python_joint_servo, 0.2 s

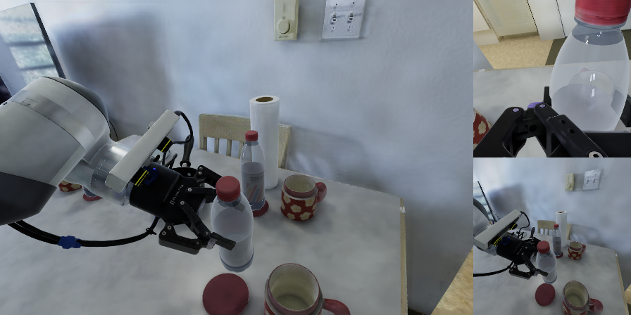R joints 33 21 -50 -136 -101 141 -12, 508 -301 183, 28 -87 -41, -95 -18 -26, 64. Camera 283 -453 452, 74 47 -48, 50 -86 -7
arm.servo_j([0.570, 0.364, -0.867, -2.375, -1.770, 2.462, -0.207])
arm.gripper.move(0.064)

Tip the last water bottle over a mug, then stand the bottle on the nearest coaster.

arm.servo_j([0.628, 0.445, -0.840, -2.434, -1.858, 2.353, -0.291])
arm.gripper.move(0.024)
